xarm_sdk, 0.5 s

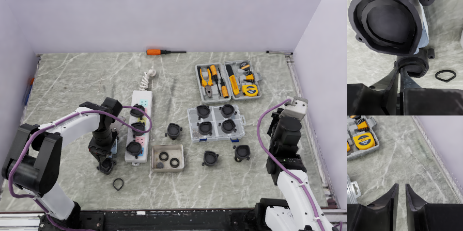R 305 -380 164, 88 -37 -29, -37 -93 7, 10. L 220 230 38, 0 9 -100, -31 -95 -8, 4. Camera -160 -4 976, 51 -2 -86, -1 -100 1
right.set_servo_cartesian([304.5, -380.0, 164.1, 166.7, -72.8, -9.1])
right.set_gripper_position(100)
left.set_servo_cartesian([220.5, 229.9, 38.4, -175.1, 1.7, -18.0])
left.set_gripper_position(36)

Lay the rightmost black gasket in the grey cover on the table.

right.set_servo_cartesian([304.4, -379.8, 163.8, 167.1, -72.8, -9.4])
right.set_gripper_position(95)
left.set_servo_cartesian([217.8, 231.0, 32.0, -175.0, 3.4, -18.1])
left.set_gripper_position(0)
